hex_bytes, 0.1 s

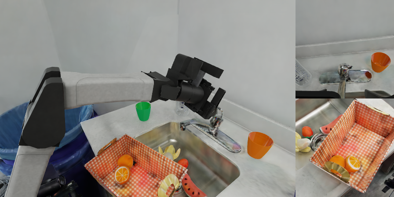R 186 321 485, 75 43 50, 51 11 -85, 74. Camera 515, -2 49 87, 100 4 0

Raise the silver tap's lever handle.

7DF7E67637F078C7CC000
